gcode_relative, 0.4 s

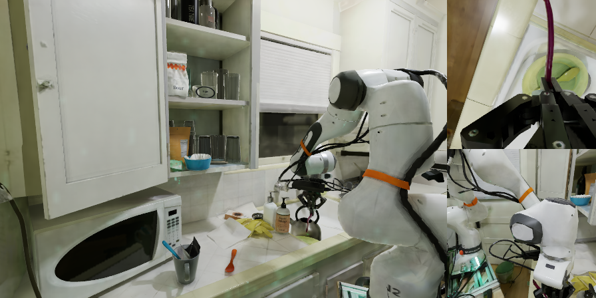R 185 -529 134, -5 -9 -100, 97 -25 -2, 5. Camera 179 560 541, 39 -91 -10, -92 -39 0

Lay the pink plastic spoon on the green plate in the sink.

G91 G1 X-21.6 Y-37.6 Z-22.4 A1.3 B1.8 C-10.6 S0.0
